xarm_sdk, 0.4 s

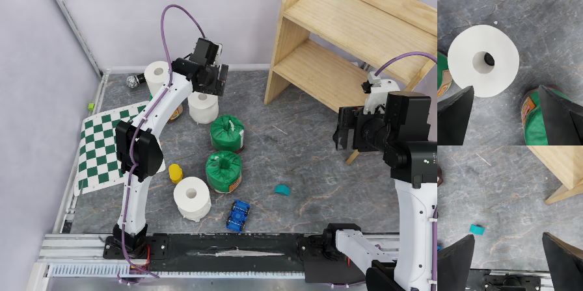R 217 -295 333, 75 5 -66, 7 -100 0, 77. L 496 76 179, 62 -15 -77, -24 -97 -1, 72. Camera -161 11 951, 49 3 -87, 1 -100 -3
right.set_servo_cartesian([216.9, -295.0, 333.4, -179.9, -49.0, 3.9])
right.set_gripper_position(731)
left.set_servo_cartesian([495.7, 76.3, 179.4, -179.3, -39.5, -14.4])
left.set_gripper_position(681)

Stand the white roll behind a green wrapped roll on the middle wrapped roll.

right.set_servo_cartesian([217.0, -294.9, 333.3, -179.9, -49.0, 4.0])
right.set_gripper_position(733)
left.set_servo_cartesian([492.8, 69.9, 156.3, -179.1, -37.3, -12.4])
left.set_gripper_position(640)
